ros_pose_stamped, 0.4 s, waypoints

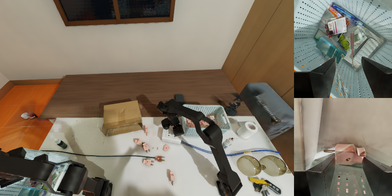R 354 -130 19, 0 -38 -93, 99 12 -5, 36. L 43 592 211, 2 20 -98, 45 -88 -17, 40. Camera -74 67 817, 66 1 -75, -2 -100 -3
right_pose: {position: {x: 0.3538, y: -0.1298, z: 0.0191}, orientation: {x: 0.649, y: 0.736, z: -0.145, w: 0.127}}
right_gripper: {position: 0.0362}
left_pose: {position: {x: 0.0429, y: 0.5919, z: 0.2109}, orientation: {x: -0.968, y: -0.228, z: -0.034, w: 0.097}}
left_gripper: {position: 0.0400}

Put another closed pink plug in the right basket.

right_pose: {position: {x: 0.3549, y: -0.1247, z: 0.0301}, orientation: {x: 0.648, y: 0.737, z: -0.144, w: 0.127}}
right_gripper: {position: 0.0292}
left_pose: {position: {x: 0.0429, y: 0.5921, z: 0.2109}, orientation: {x: -0.968, y: -0.227, z: -0.035, w: 0.097}}
left_gripper: {position: 0.0397}
